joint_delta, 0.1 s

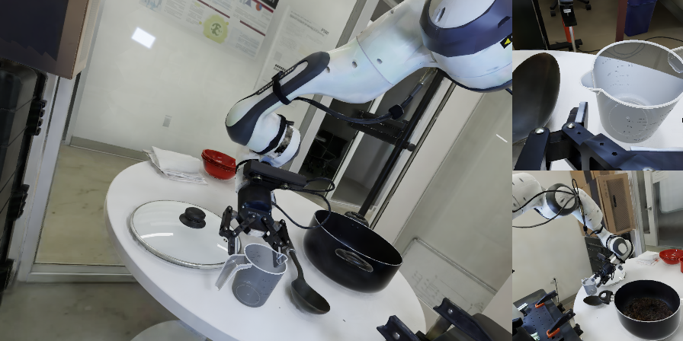R joints 1 70 0 -74 18 86 13, 441 98 53, -83 29 -48, 33 94 -1, 84. Camera 126 463 338, 73 -64 -24, -53 -76 38

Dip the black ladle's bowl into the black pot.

R513376481398484554523500
